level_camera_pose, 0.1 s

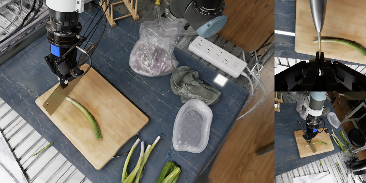R -210 646 389, -17 94 -30, 88 0 -48, 3. Camera 754, 3 87 49, 100 -4 0
R448661347483594470588500452003

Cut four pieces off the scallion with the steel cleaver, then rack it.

R448662347483594470588500452000
